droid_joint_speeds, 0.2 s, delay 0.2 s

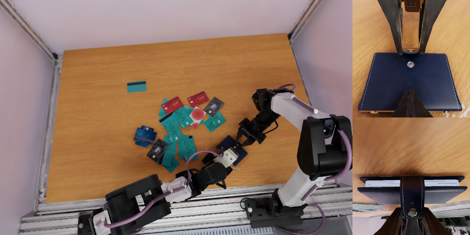R joints 1 111 67 -71 -31 47, 239 -214 41, -38 50 -78, -80 -60 0, 20. L joints -72 120 53 36 -17 -10, 201 -164 27, 52 -69 -50, -80 -61 1, 0. Camera 68 32 864, 34 -1 -94, -9 -100 -2

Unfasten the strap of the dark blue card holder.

[-0.01, 0.03, 0.02, -0.01, 0.00, 0.02, 0.64, 0.00, 0.00, 0.00, 0.00, 0.00, 0.00, 1.00]
